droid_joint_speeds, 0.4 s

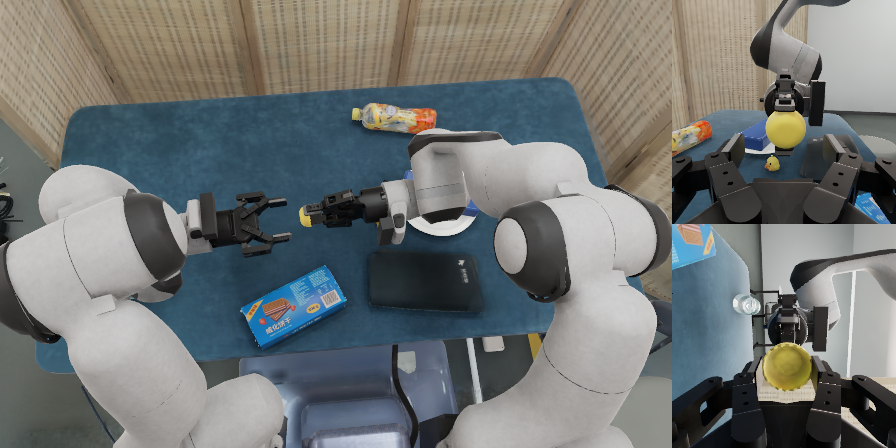R joints -6 33 21 -124 84 100 70, 441 115 170, -21 98 -1, 0 1 100, 42. L joints 28 22 -3 -140 -77 87 117, 429 173 170, 21 -98 0, -98 -21 2, 70. Camera -16 55 1151, 41 1 -91, 4 -100 1

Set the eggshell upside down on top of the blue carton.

[-0.01, 0.00, 0.01, 0.00, -0.01, 0.01, 0.00, 0.98, 0.00, 0.00, 0.00, 0.00, 0.00, 0.00, 0.00, 0.18]
